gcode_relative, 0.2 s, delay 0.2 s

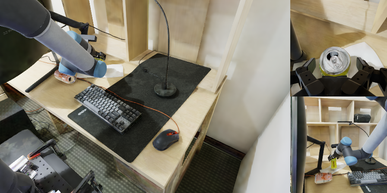R 690 347 101, 64 30 -71, 42 -91 0, 85. Camera 84 -448 615, 62 44 -65, 58 -81 0

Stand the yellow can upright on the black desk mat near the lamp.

G91 G1 X-0.1 Y-0.6 Z0.4
